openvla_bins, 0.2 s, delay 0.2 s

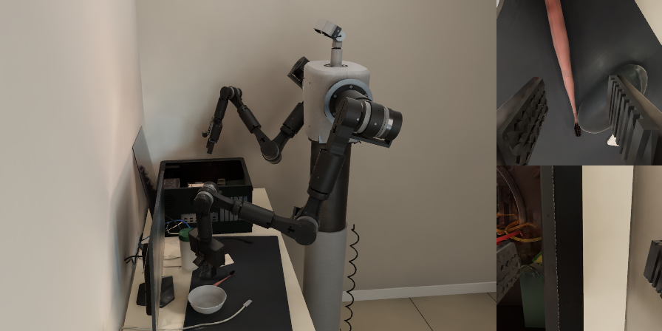R -188 -84 2304, -29 91 29, -12 -33 94, 80. L -136 364 1653, 4 86 51, -71 -34 62, 36. Camera 982, 0 -94 -34

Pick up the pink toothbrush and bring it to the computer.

128 128 128 128 128 128 255 129 133 129 125 126 125 115
